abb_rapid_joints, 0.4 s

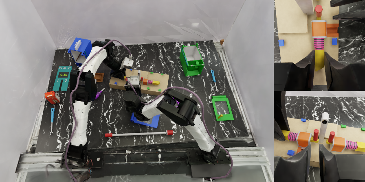R joints 58 129 66 56 64 2, 395 35 90, 99 -10 -6, -10 -99 8, 16. L joints -14 142 130 -78 43 89, 444 104 77, -17 -66 -73, -97 23 2, 16. Camera -184 18 967, 51 1 -86, -2 -100 -3
T_ROB_R: MoveAbsJ [57.6,129.3,66.4,55.7,63.6,1.8], vmax, fine, tool0;
T_ROB_R: g_MoveTo 16.3;
T_ROB_L: MoveAbsJ [-14.3,142.2,130.2,-78.3,42.6,88.6], vmax, fine, tool0;
T_ROB_L: g_MoveTo 15.7;

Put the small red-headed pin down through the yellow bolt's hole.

T_ROB_R: MoveAbsJ [58.5,126.3,65.7,57.1,65.1,2.3], vmax, fine, tool0;
T_ROB_R: g_MoveTo 15.0;
T_ROB_L: g_MoveTo 0.0;
